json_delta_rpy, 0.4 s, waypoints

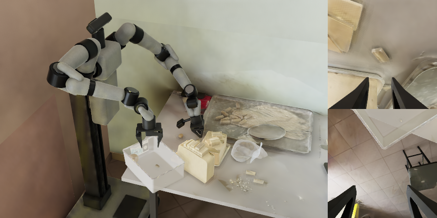R 359 -296 274, 7 -13 -99, 92 38 1, 66. L 476 130 51, 26 7 -96, -22 97 1, 29. Camera 849 -1448 1317, -29 77 -56, 94 35 0

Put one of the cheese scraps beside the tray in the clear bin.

{"right": {"position": {"x": -0.1, "y": 0.0, "z": -0.1}, "grip": 0.74}, "left": {"position": {"x": -7.7, "y": -0.2, "z": -5.4}, "rotation": {"roll": -0.3, "pitch": -1.4, "yaw": 24.2}, "grip": 0.33}}
